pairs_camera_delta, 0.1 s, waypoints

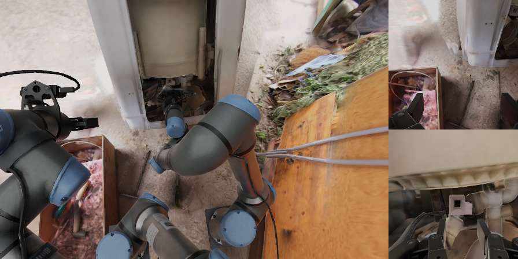R -118 -197 1020, -15 -64 75, 99 -3 16, 39. L -349 -18 602, -11 -9 99, 99 -8 10, 88. Camera 1242, 8 -40 -92

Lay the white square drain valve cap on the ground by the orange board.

R: position x=-2 y=-9 z=+9 rotation rx=-0.7 ry=+0.1 rz=-0.2 grip=+1
